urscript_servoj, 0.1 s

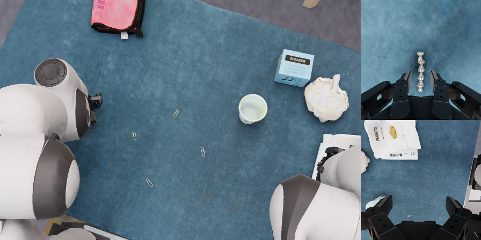R joints 1 -40 1 -154 1 113 44, 331 -237 314, 0 1 -100, -100 -3 0, 85. L joints -3 11 18 -157 -16 167 129, 372 369 35, 0 0 -100, -57 82 0, 32. Camera 155 6 1258, 22 8 -97, 32 -95 0
servoj([0.0180, -0.7044, 0.0159, -2.6834, 0.0193, 1.9803, 0.7744]) # right
rq_move(0) # right
servoj([-0.0602, 0.1974, 0.3108, -2.7335, -0.2780, 2.9136, 2.2595]) # left
rq_move(158) # left

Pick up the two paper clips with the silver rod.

servoj([-0.0389, 0.2272, 0.2819, -2.7232, -0.3127, 2.9326, 2.2854]) # left
rq_move(179) # left
